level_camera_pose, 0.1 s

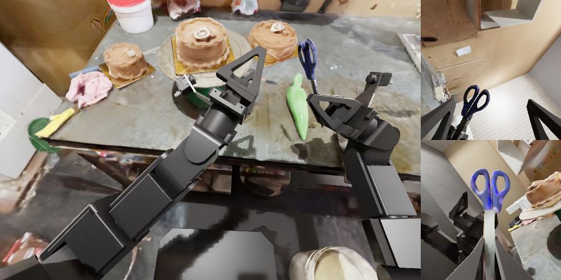R 208 288 256, -89 -39 25, -5 61 79, 11. L 76 219 268, 55 -43 71, -13 -89 -44, 89. Base. Camera 511, 0 87 50, 100 0 0
R552572314411461525495561579011 L519555317555457571487411456089 B500500500

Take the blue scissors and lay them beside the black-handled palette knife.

R563575318411476538514566574001 L517554316555456571486412455090
